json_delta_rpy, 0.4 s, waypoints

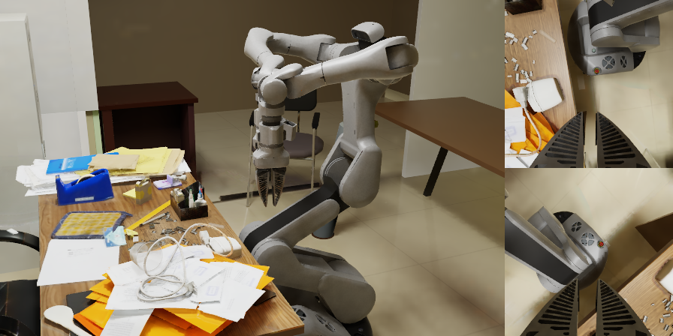R 143 132 152, 0 0 -100, 67 74 0, 30. L 213 346 168, 0 0 -100, -99 13 0, 20. Base. Camera 739 1747 818, -30 -89 -34, -95 32 0

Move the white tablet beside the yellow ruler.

{"right": {"position": {"x": 0.0, "y": -0.8, "z": -0.4}, "rotation": {"roll": -0.1, "pitch": 0.1, "yaw": -0.2}, "grip": 0.26}, "left": {"position": {"x": -0.2, "y": 0.1, "z": 0.0}, "rotation": {"roll": 0.1, "pitch": 0.2, "yaw": 0.0}, "grip": 0.16}, "base": {"forward": 20.1, "left": 0.0, "turn_left": 0.0}}
